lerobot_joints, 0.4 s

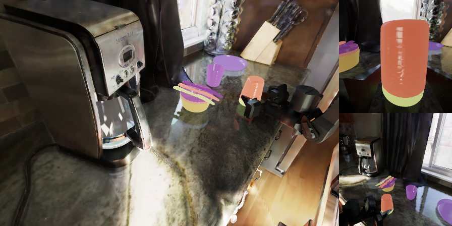R joints -16 95 13 78 4 1, 357 -117 47, 94 -35 -6, -35 -94 -1, 68. Camera 189 547 420, 52 -60 -61, -75 -67 2
{"j1.pos": -16.2, "j2.pos": 94.8, "j3.pos": 12.9, "j4.pos": 78.0, "j5.pos": 4.2, "j6.pos": 0.9, "grip.pos": 79}

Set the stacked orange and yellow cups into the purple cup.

{"j1.pos": -16.3, "j2.pos": 69.1, "j3.pos": 25.6, "j4.pos": 40.3, "j5.pos": 4.4, "j6.pos": 16.2, "grip.pos": 31}
